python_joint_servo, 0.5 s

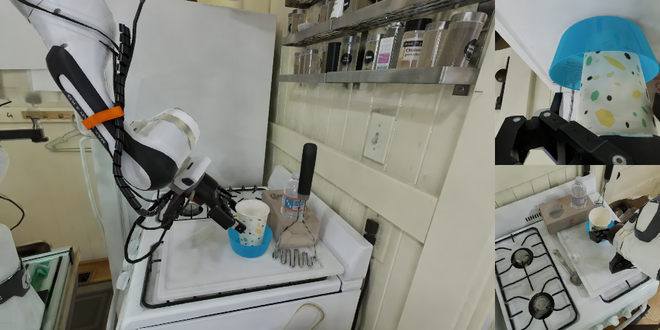R joints -2 -4 -3 -148 -135 162 146, 518 -47 151, 71 -29 -64, 37 93 -1, 86. Camera 259 -536 493, 45 83 -32, 89 -46 6
arm.servo_j([-0.036, -0.069, -0.055, -2.583, -2.349, 2.833, 2.539])
arm.gripper.move(0.086)

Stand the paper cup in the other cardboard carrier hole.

arm.servo_j([-0.028, 0.013, -0.053, -2.512, -2.368, 2.824, 2.574])
arm.gripper.move(0.082)
